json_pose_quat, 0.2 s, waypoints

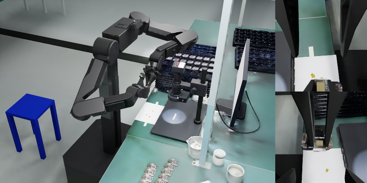R 319 -114 219, 0 89 -46, 100 0 -1, 51. L 318 -65 228, -1 -67 -74, -100 2 0, 13. Base. Camera 968 -1564 1295, -36 74 -56, 90 43 0
{"right": {"position": [0.319, -0.114, 0.219], "rotation": [0.370, -0.607, -0.601, -0.366], "gripper": 0.051}, "left": {"position": [0.318, -0.065, 0.228], "rotation": [0.256, 0.655, -0.665, 0.251], "gripper": 0.013}, "base": [0.000, 0.000, 0.000]}

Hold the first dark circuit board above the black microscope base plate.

{"right": {"rotation": [0.369, -0.606, -0.602, -0.367], "gripper": 0.052}, "left": {"position": [0.321, -0.065, 0.229], "rotation": [0.255, 0.657, -0.662, 0.254], "gripper": 0.000}}
